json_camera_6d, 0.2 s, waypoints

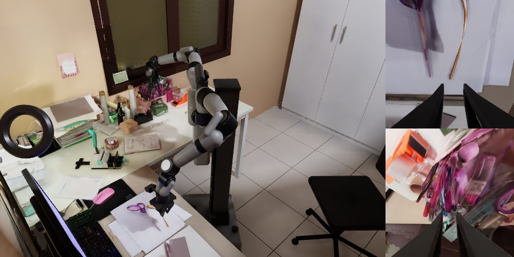R -269 -332 2105, 25 43 87, -96 19 19, 18. L -128 377 1279, 1 82 57, 73 -39 56, 25. Base. Camera 1111, 0 -83 -56
{"right": {"position": [-0.269, -0.332, 2.105], "rotation": [0.086, 0.883, -0.462, -0.964, 0.190, 0.185], "gripper": 0.018}, "left": {"position": [-0.128, 0.377, 1.279], "rotation": [-0.684, -0.409, 0.604, 0.729, -0.390, 0.562], "gripper": 0.025}, "base": [0.000, 0.000, 0.000]}

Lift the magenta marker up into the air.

{"right": {"position": [-0.269, -0.332, 2.105], "rotation": [0.085, 0.883, -0.462, -0.964, 0.190, 0.185], "gripper": 0.017}, "left": {"position": [-0.128, 0.373, 1.276], "rotation": [-0.683, -0.410, 0.604, 0.730, -0.390, 0.561], "gripper": 0.026}, "base": [0.000, 0.000, 0.000]}
